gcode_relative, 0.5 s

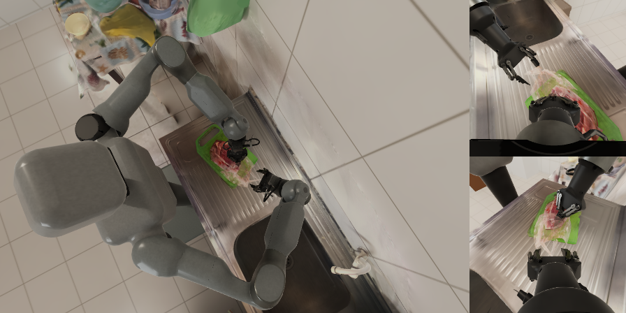R 417 -149 154, -28 43 -86, 83 56 1, 70. L 378 -60 156, -16 -40 -90, -93 38 0, 0. Camera 295 -212 1365, 7 16 -98, 88 -48 -1

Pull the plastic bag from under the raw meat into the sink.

T1 G91 G1 X-0.2 Y-0.1 Z-0.5 A0.1 B0.1 C-0.2 S0.0
T2 G91 G1 X-0.2 Y-2.0 Z1.2
